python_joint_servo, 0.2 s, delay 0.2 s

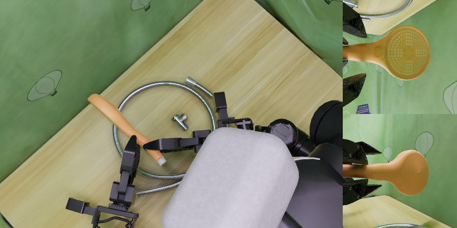R joints 37 -9 2 -118 -83 42 20, 282 -2 175, 64 77 -1, -1 -1 -100, 28. L joints 26 21 -5 -113 97 42 -14, 319 5 180, 57 -82 0, 1 1 100, 70. Camera 155 39 1118, 15 -15 -98, -70 -71 0
right.servo_j([0.645, -0.157, 0.030, -2.063, -1.441, 0.736, 0.355])
right.gripper.move(0.028)
left.servo_j([0.453, 0.363, -0.094, -1.964, 1.690, 0.724, -0.239])
left.gripper.move(0.070)

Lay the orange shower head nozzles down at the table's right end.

right.servo_j([0.646, -0.162, 0.024, -2.065, -1.449, 0.738, 0.361])
right.gripper.move(0.000)
left.servo_j([0.460, 0.368, -0.088, -1.967, 1.686, 0.725, -0.242])
left.gripper.move(0.071)
